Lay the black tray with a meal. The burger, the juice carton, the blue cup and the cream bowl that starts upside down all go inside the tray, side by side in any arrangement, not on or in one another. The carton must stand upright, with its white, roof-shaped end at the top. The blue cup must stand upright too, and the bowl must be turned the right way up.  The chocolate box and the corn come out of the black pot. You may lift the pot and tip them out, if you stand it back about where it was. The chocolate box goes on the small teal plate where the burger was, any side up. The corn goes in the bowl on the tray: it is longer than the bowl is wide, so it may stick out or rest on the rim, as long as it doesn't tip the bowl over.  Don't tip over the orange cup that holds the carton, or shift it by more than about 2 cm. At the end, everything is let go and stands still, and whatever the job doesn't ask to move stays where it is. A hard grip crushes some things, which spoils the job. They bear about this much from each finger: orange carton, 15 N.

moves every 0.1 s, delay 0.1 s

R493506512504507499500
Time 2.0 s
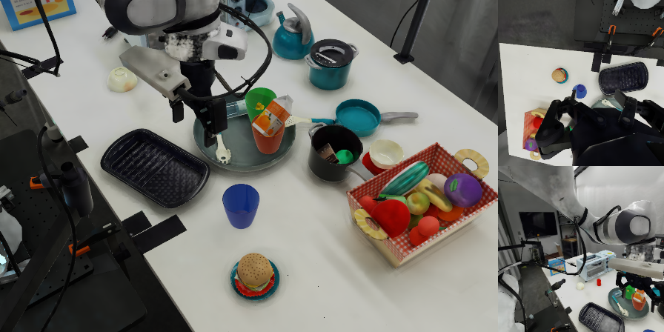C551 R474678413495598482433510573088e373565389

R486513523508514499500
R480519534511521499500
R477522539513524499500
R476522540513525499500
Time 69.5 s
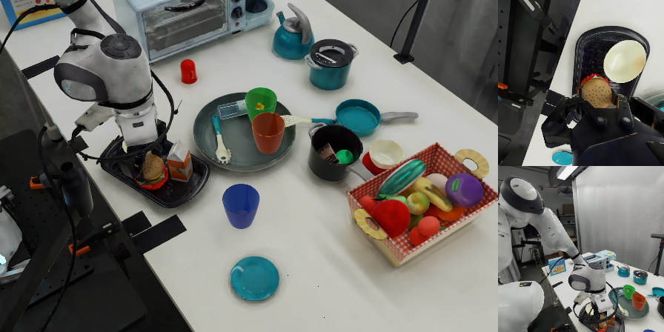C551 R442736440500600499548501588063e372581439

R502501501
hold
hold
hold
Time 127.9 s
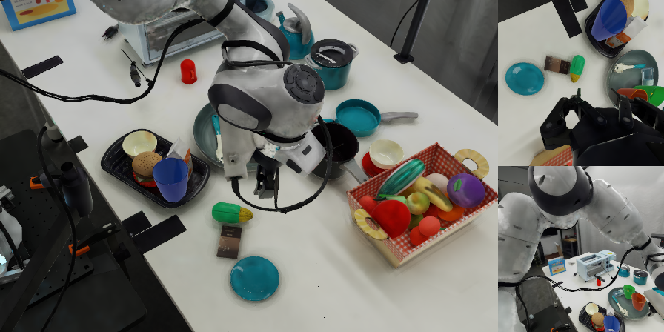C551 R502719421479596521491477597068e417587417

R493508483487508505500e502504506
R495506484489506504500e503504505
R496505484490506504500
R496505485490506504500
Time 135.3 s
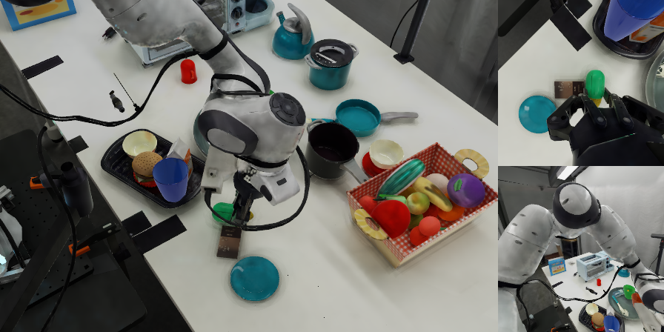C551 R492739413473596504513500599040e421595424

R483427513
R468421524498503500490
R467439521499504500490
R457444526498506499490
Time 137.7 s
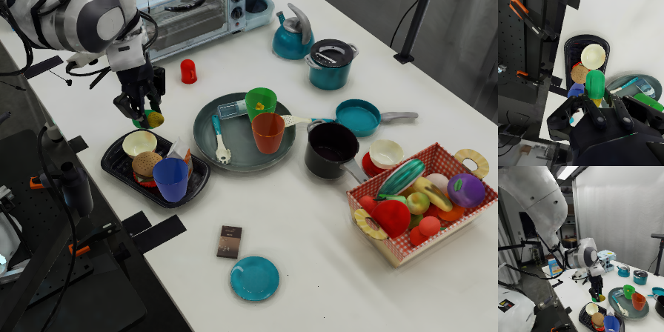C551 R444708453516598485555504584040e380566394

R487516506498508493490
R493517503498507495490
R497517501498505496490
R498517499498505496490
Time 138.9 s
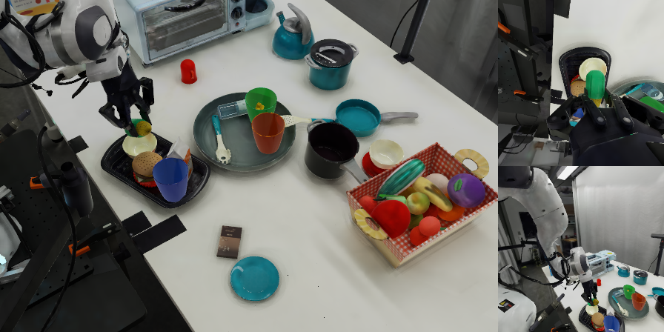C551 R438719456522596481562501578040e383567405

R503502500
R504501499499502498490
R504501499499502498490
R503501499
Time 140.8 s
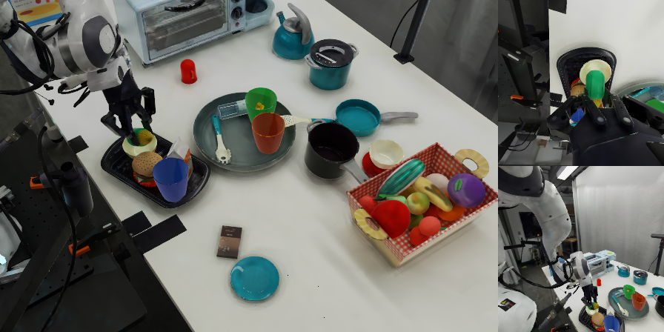C551 R439726455524595479564501577040e385570413

R500512504
R500511504
R500511505
R500512504
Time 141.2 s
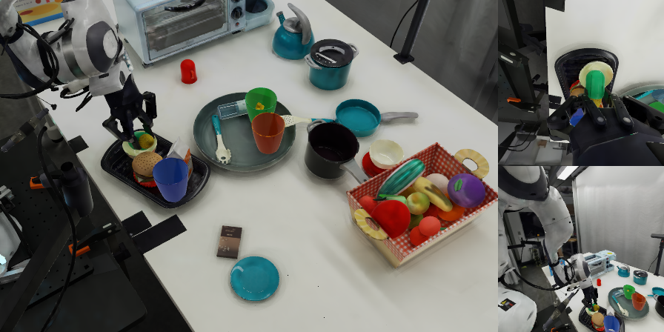C551 R439729455524595479564501577040e387571417

R500512504
R499510504
R499507504
R499505504
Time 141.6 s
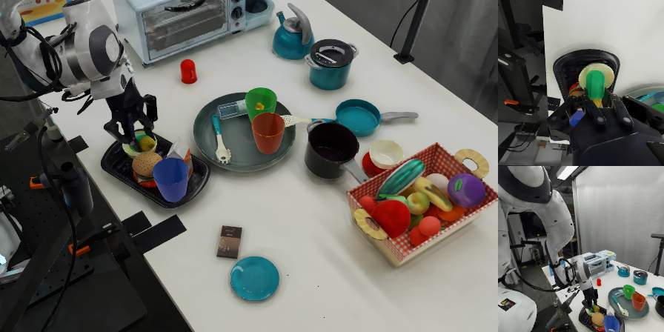C551 R439731455524595478564501577040e387572419

R499503504
R499503503
R499502502
R499502501
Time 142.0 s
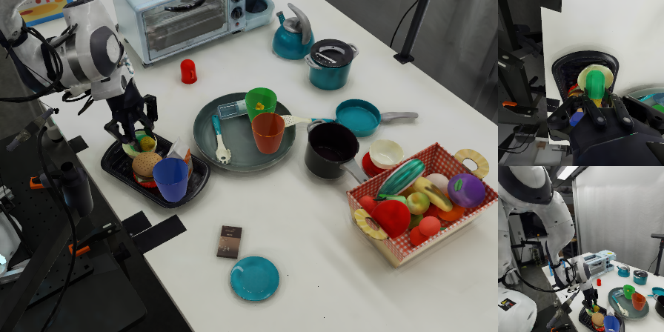C551 R439732456524595480563500577039e388573420

hold
hold
hold
hold
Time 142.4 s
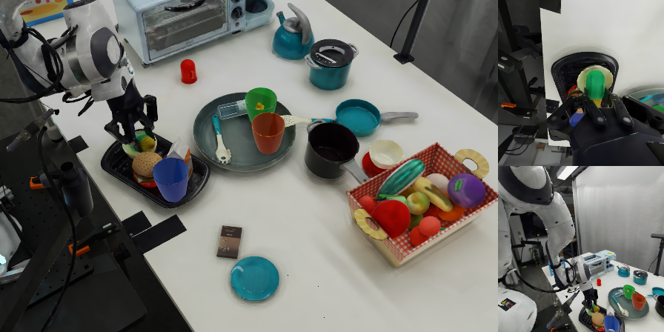C551 R439732456524595480563500577039e388573421

hold
R500500499500500500519
R500500499500500500519
R500500499500500500519
R500500499500500500509
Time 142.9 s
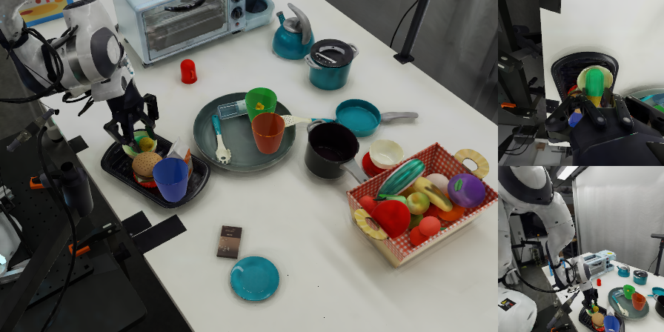C551 R439732456524595480563500577057e388573420

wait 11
R500489500
R500479500
R499469500
R499462499
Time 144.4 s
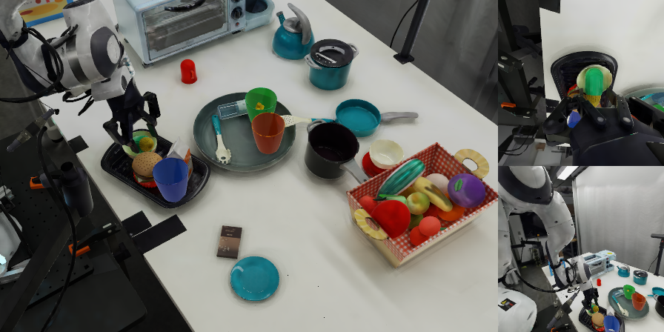C551 R440730456525595481564499577058e387572418

R496458498
R494457497
R497450490501503503500
R501444484503507503500
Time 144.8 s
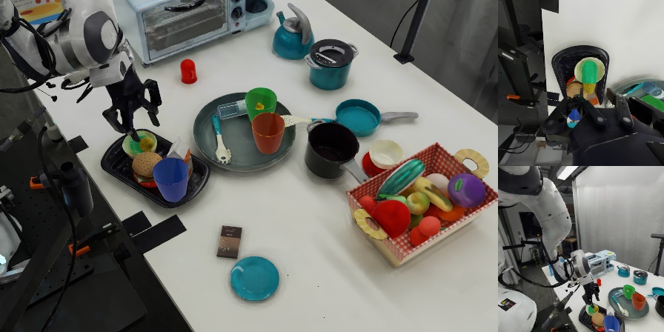C551 R441720456525595481565498576058e384568407

R509450475505511503500
R515459467506513504500
R517469461507514504500
R518480460507514505506
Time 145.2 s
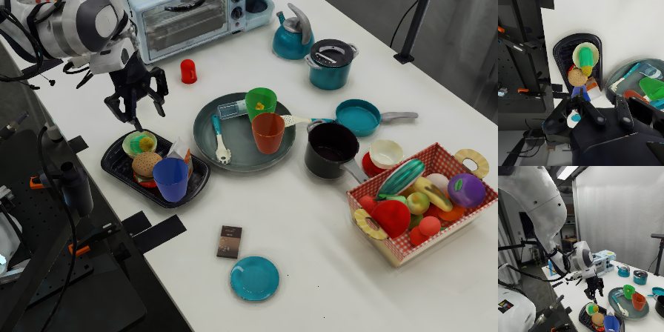C551 R448708449523596483575494566058e380566394

R519487460507514505506
R520492462506514505505
R521496464507514505500
R523500466507514504500
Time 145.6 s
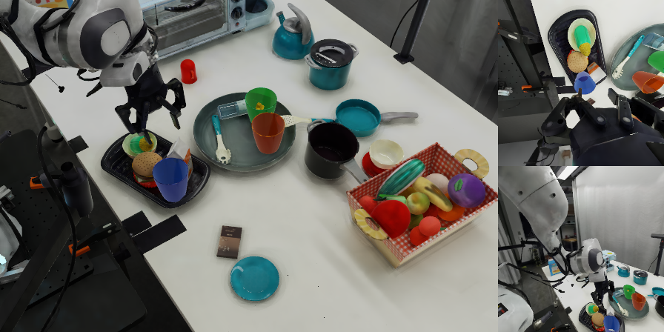C551 R456705436517597485585493552064e379566386

R525502468507514504500
R527505468507514504500
R530508468506514504500
R533511468505514503500
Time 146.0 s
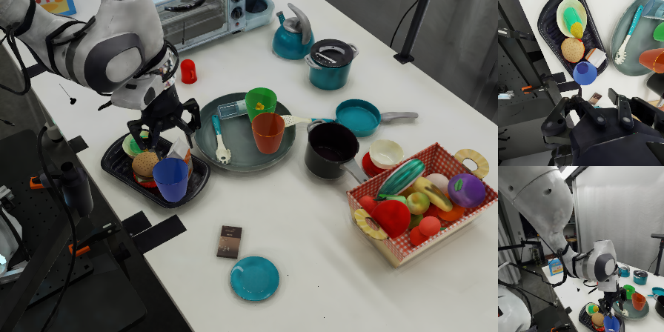C551 R463707426512599490593492536064e381566385

R535514468504514503500
R535517468504514503500
R536518467503514504500
R536520467503514504500
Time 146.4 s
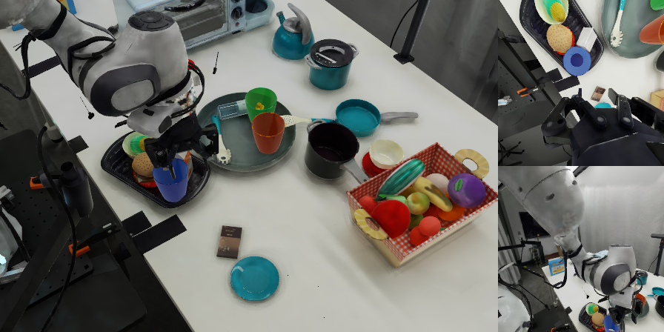C551 R470710417508600495598493521064e385567389

R537522468502514504500
R536522470501513503500
R529518479500508502500
R524518485500506502500
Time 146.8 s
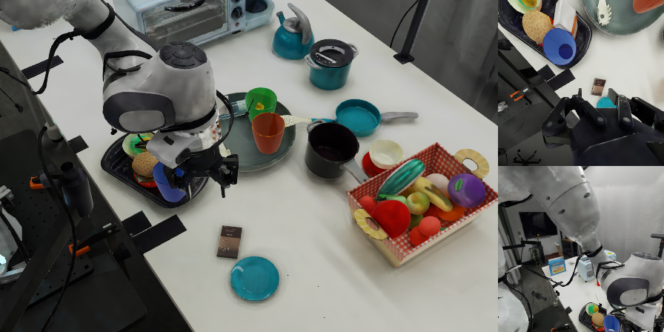C551 R480716405504600498600496502064e394570400

R520517491501505502500
R518515493502505502500
R517513495502504502500
R515511497502503502500
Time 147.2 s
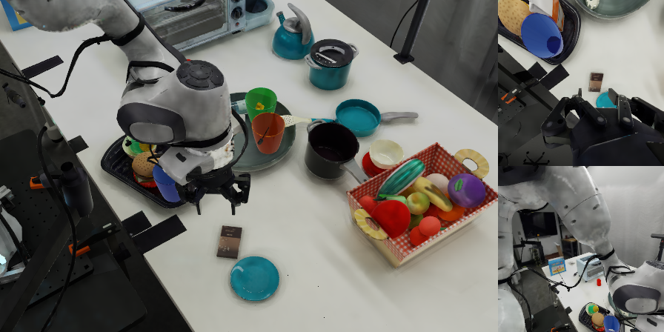C551 R484720400503600498600497494064e400573407

R513509500502502502500
R511508503502501503500
R509507504503501503500
R508507505503501503500
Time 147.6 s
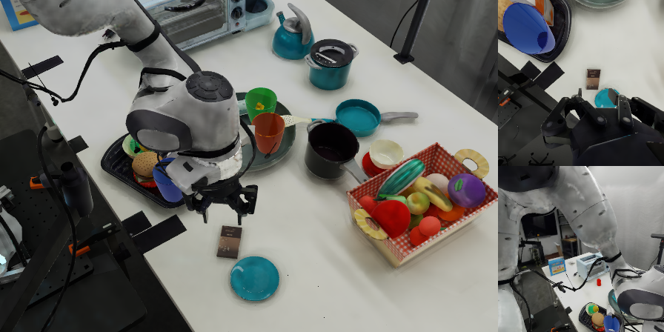C551 R487723397502600497599497490064e404575409

R508507505503501503500
R506505507503500503500
R505504509503499503500
R504502511503498502500
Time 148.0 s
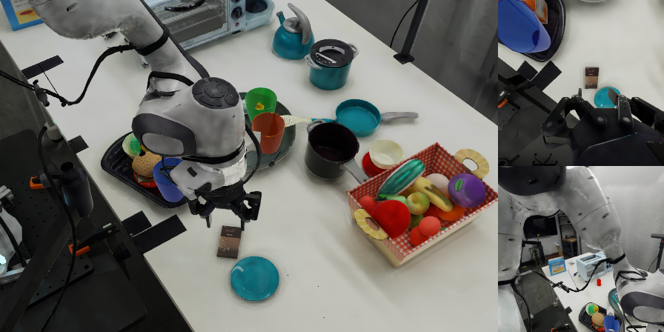C551 R488724396502600497599498487064e406577410

R503501512504498502500
R502501512504498502500
R502501511504498502500
R502500509503498502500
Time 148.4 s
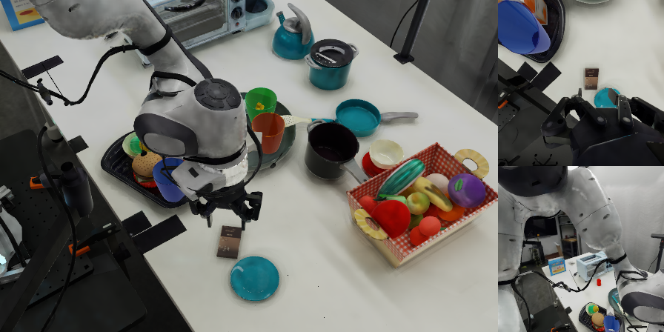C551 R488724397501600499599499488064e406577410

R502500506
R501501503
hold
hold
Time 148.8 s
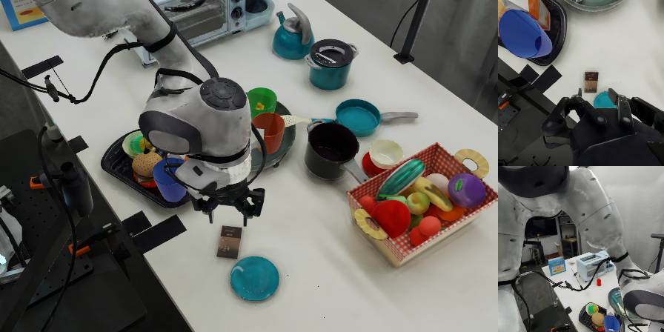C551 R489724399500600501599501489064e407577411

hold
hold
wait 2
R500514499
R500526498
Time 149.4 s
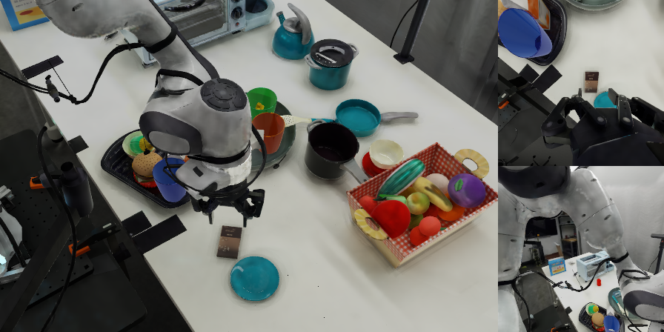C551 R489725399499600501599501489064e408578411

R501534496
R503536493
R505527493497500498500
R505522495497500498500
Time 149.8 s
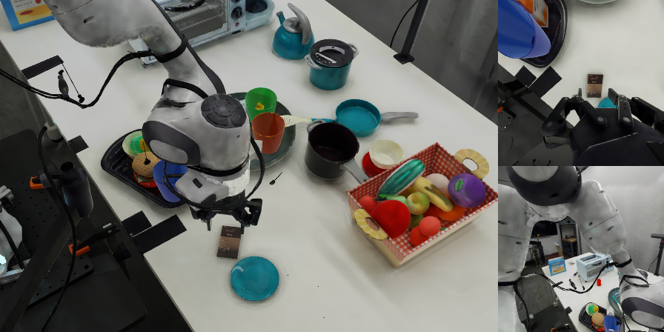C551 R487734398498600502599502488064e413582413

R506517497498500498500
R505515498
R505510497
R505509496
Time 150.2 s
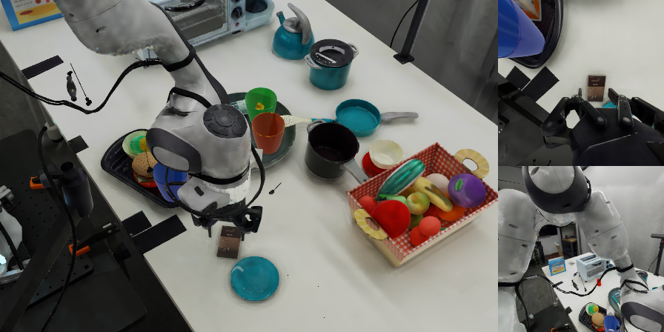C551 R488739399498600502599502488064e416585415

R505509496
R504510497
R504511497
R503511496498500498500
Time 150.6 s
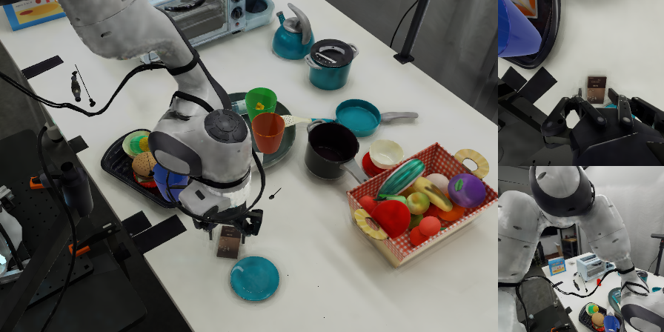C551 R488741399498600502599502488064e418587415

R504508496498500498500
R504505496498500498500
R504503497498500498500
R504501497
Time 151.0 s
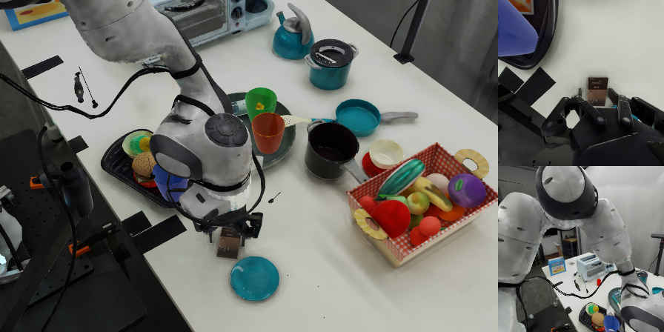C551 R488743398498600501599503488064e420588416

R503501497
R503500497
R502501497
hold
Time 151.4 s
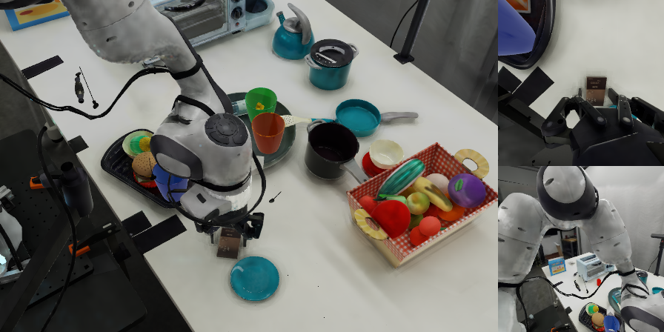C551 R489743398499600501599501488064e420589416

hold
hold
hold
hold
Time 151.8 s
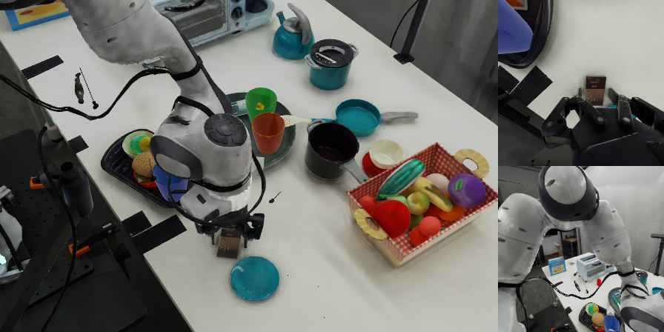C551 R489744397499600500599501488064e420589416

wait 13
R500499501500500500460
R500499501500500500460
R500499501500500500464
R500499501500500500475
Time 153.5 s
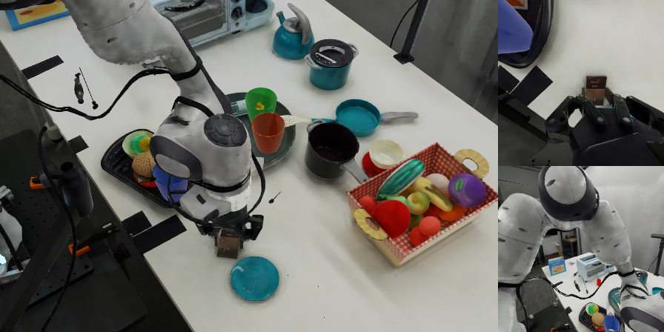C551 R489744397499600500599500488047e420589416

R499499501500500500481
R499499501500500500481
R499499501500500500481
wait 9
R505491510
R511481521
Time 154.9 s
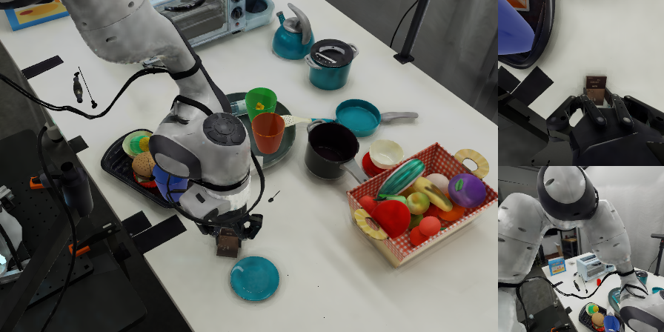C551 R489743398500600500599500488043e419588417

R516471531
R519465537
R521458512
R523453485501502502490
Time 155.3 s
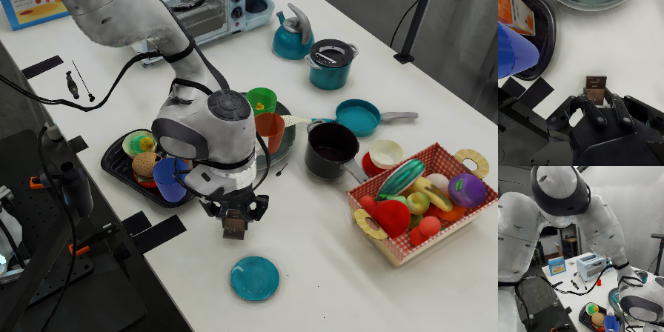C551 R494734407502600500599498489043e414585418

R519460461501503502490
R514468451501503502490
R510476451
R506486466
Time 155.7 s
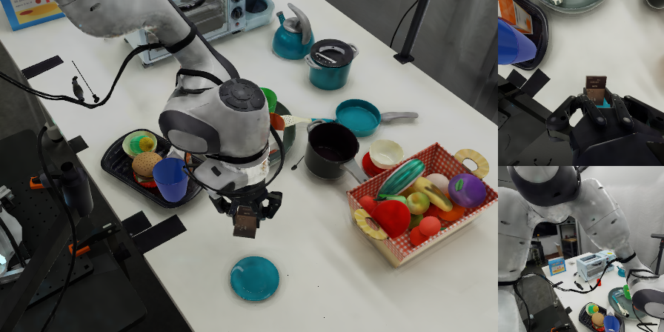C551 R498724395502600500599498484043e412581414

R506493467500498503490
R507498465500498503490
R509501457
R509501464
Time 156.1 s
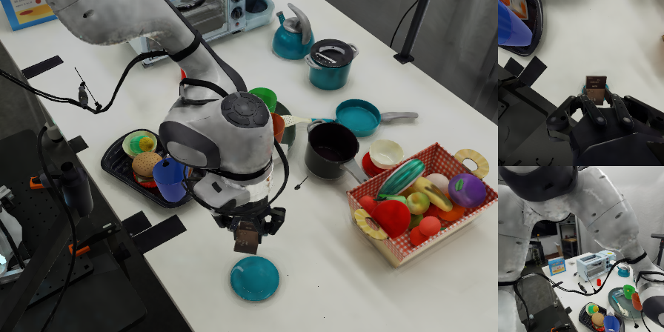C551 R499722385501600501598499483043e412581410

R509516470499498502490
R509529479
R509530487
R511535491
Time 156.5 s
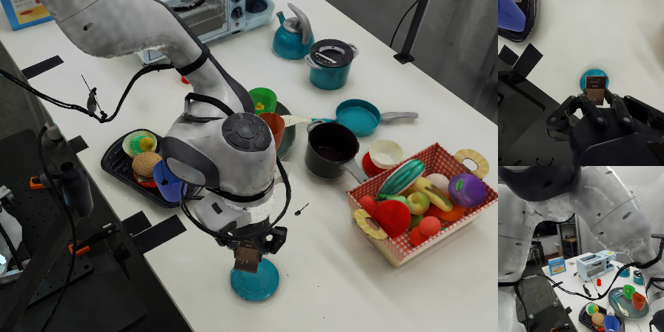C551 R499725378500600502598500482043e416582408

R512535494
R512534496
R511528496e523521500
R511525495e520519498
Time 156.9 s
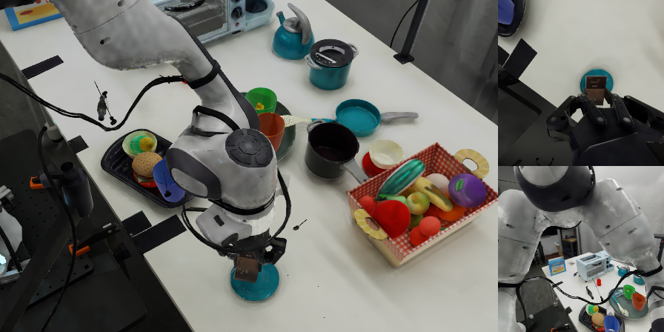C551 R499732377500600500598500482043e420587409

R511521495
R511519495
R510516496
R510516497
